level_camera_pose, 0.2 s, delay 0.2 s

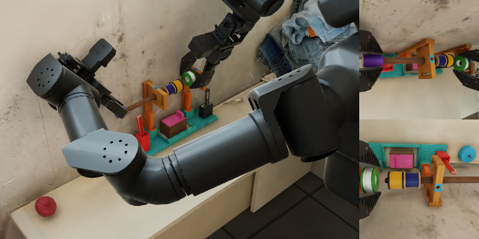R 28 713 1116, -44 86 26, -57 -50 65, 43. L -155 715 967, 38 78 50, 65 16 -74, 23. Camera 904, 0 61 79, 100 0 0
R507678529456586526443450565043 L461679492538578550565516426023

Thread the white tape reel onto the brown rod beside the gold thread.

R505681530456586526443450566023 L461679492538578550565516426002
